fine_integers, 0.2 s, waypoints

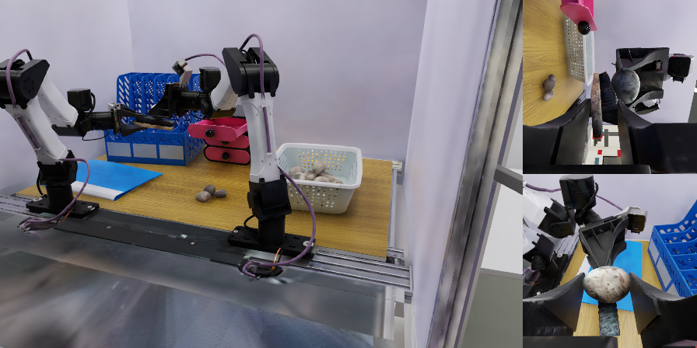R 260 141 247, -11 99 4, 99 11 -5, 57. L 250 188 208, 58 -81 -2, 2 -1 100, 33. Camera -763 -522 493, 89 28 -36, 31 -95 0
26010,14102,24728,-11295,-11932,-11082,5704,25021,18832,20802,15301,5010,4771,3334

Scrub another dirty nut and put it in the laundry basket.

25370,10226,21816,-12377,-11736,-10524,1615,24815,18687,20610,15318,4967,4634,0
